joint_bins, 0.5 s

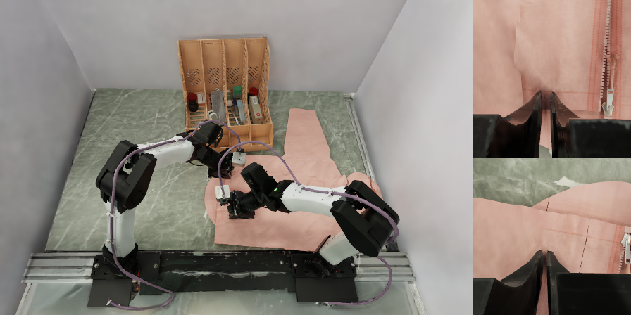R joints 47 87 36 -4 -36 -38, 156 -17 36, -10 75 -66, 99 11 -2, 5. L joints -35 115 74 -24 39 54, 306 -10 35, -9 -72 -69, -99 11 1, 7. Camera -169 -1 947, 52 -3 -86, -1 -100 3

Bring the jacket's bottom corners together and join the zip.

128 128 128 128 128 128 0 127 125 124 131 126 124 0
